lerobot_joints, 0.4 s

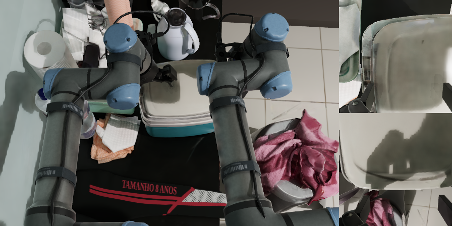R joints -81 -118 -72 -81 102 -89, 690 -171 215, -3 21 -98, 99 14 0, 88. L joints -86 -112 -80 -77 75 -5, 659 47 221, 4 -26 -97, 13 -96 26, 87. Camera 146 -20 1382, 35 2 -94, 6 -100 0
{"right_j1.pos": -80.6, "right_j2.pos": -117.8, "right_j3.pos": -71.6, "right_j4.pos": -80.8, "right_j5.pos": 102.4, "right_j6.pos": -89.3, "right_grip.pos": 100, "left_j1.pos": -86.4, "left_j2.pos": -112.0, "left_j3.pos": -80.0, "left_j4.pos": -76.7, "left_j5.pos": 75.3, "left_j6.pos": -4.9, "left_grip.pos": 100}

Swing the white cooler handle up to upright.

{"right_j1.pos": -89.6, "right_j2.pos": -121.0, "right_j3.pos": -57.1, "right_j4.pos": -96.0, "right_j5.pos": 117.2, "right_j6.pos": -99.5, "right_grip.pos": 100, "left_j1.pos": -87.6, "left_j2.pos": -101.6, "left_j3.pos": -97.5, "left_j4.pos": -51.9, "left_j5.pos": 81.7, "left_j6.pos": -10.0, "left_grip.pos": 63}
